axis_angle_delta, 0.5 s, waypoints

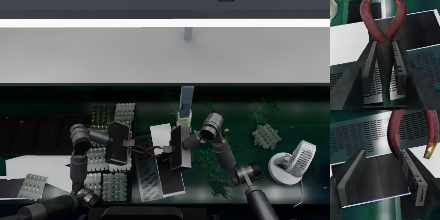R 321 -35 176, 0 47 -88, 100 0 0, 32. L 350 57 168, 0 -67 -74, -100 0 0, 14. Camera 32 -43 1169, 46 0 -89, 0 -100 0

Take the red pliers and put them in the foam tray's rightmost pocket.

right position: 0.0 0.0 0.0; gripper: 3.2
left position: 10.2 7.7 -2.3; rotation: -0.25 0.05 0.97 36.3; gripper: 0.0
